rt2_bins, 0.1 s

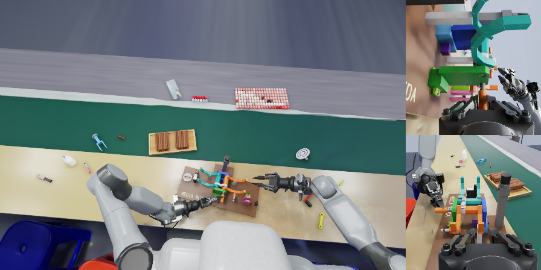R 382 -202 162, 15 84 -52, 99 -17 0, 26. L 299 -49 105, 35 -94 -1, 1 -1 100, 16. Camera 69 37 1256, 44 2 -90, 8 -100 1

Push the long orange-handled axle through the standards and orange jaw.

0 128 128 128 128 128 128 179 129 128 128 128 128 128 255
